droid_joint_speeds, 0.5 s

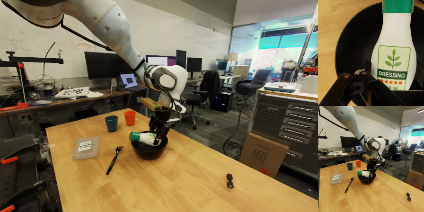R joints -1 56 -9 -79 10 111 2, 611 -71 65, -38 10 -92, 26 96 0, 60. Camera 281 -483 407, 63 71 -32, 75 -66 1

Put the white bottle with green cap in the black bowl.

[0.00, 0.03, 0.00, 0.02, 0.00, 0.01, 0.00, 0.76]
